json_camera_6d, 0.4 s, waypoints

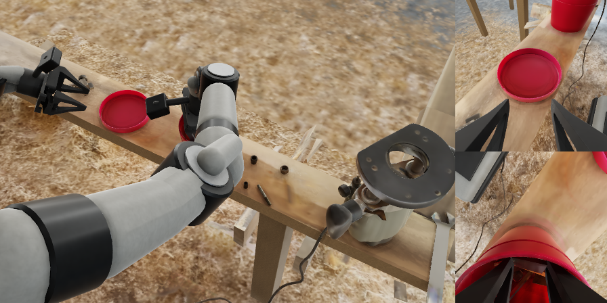R -69 -37 1081, -18 59 78, -16 -81 57, 34. L -327 -119 1142, 88 26 40, 3 81 -58, 47. Camera 921, 0 -58 -82
{"right": {"position": [-0.069, -0.037, 1.081], "rotation": [-0.969, 0.023, -0.246, -0.164, -0.805, 0.570], "gripper": 0.034}, "left": {"position": [-0.327, -0.119, 1.142], "rotation": [0.475, -0.525, -0.706, 0.027, 0.811, -0.584], "gripper": 0.047}}

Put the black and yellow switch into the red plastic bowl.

{"right": {"position": [-0.068, -0.036, 1.081], "rotation": [-0.971, 0.023, -0.239, -0.160, -0.803, 0.574], "gripper": 0.049}, "left": {"position": [-0.327, -0.120, 1.142], "rotation": [0.475, -0.524, -0.707, 0.027, 0.812, -0.584], "gripper": 0.049}}
